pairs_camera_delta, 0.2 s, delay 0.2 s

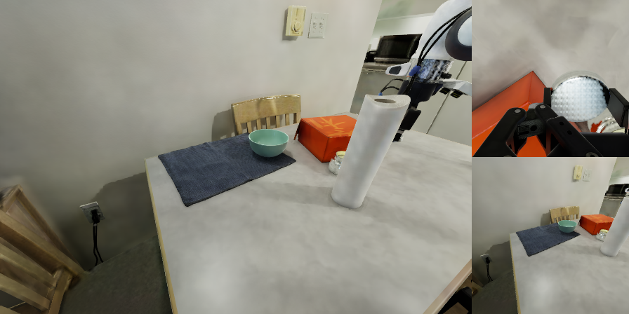R 507 -72 606, -7 87 49, -44 41 -80, 62. Camera 373, -2 -86 -51

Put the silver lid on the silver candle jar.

position x=-106 y=-26 z=-29 rotation rx=-2.8 ry=+21.9 rz=+3.1 grip=-40
